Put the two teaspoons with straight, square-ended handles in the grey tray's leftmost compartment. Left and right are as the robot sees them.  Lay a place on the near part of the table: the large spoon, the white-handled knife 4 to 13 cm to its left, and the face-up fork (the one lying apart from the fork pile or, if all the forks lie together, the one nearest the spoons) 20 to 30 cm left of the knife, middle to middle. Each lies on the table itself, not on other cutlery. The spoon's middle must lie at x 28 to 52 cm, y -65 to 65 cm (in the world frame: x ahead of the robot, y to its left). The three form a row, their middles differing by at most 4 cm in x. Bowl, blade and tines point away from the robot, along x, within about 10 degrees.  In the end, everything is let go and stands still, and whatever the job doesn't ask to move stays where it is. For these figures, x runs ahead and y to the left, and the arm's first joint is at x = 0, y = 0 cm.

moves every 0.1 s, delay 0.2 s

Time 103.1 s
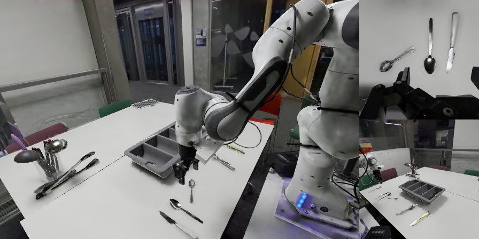C525 R501623378497600503439500420087e606498379

R498500496497500497500
R496500497498499498500
R495500498
R496502498
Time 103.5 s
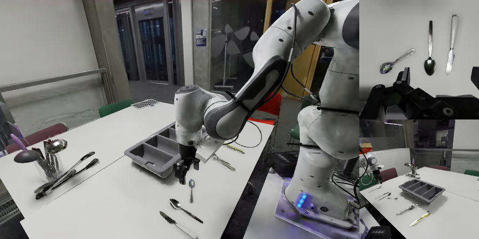C525 R502623377499600501439500420087e606498379

R497503499
R498503499
R499502500
hold
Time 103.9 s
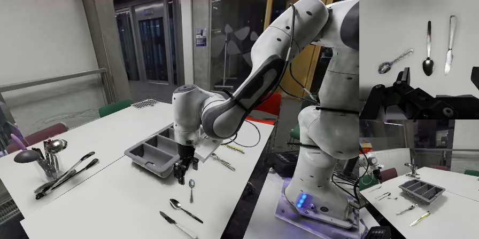C525 R501623377500600500440500420087e605498379

hold
hold
hold
hold
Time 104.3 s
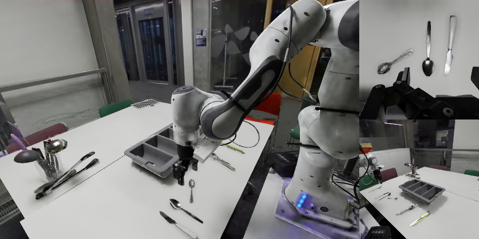C525 R501623377500600500440500420087e604499380

hold
hold
hold
hold
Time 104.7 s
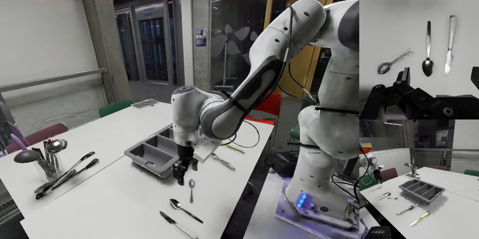C525 R501623377500600500440500420087e604499380

hold
hold
hold
hold
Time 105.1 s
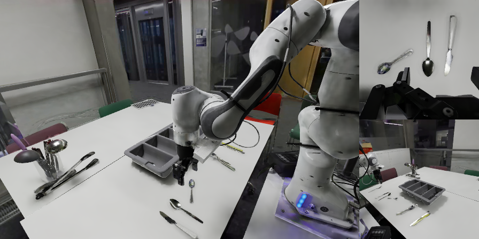C525 R501623377500600500440500420087e604499380

hold
hold
hold
hold
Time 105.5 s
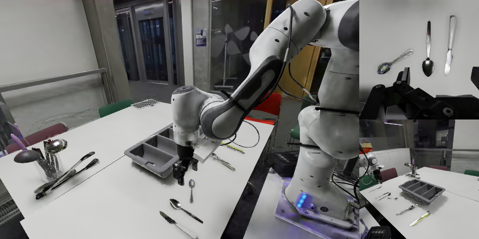C525 R501623377500600500440500420087e604499380

done
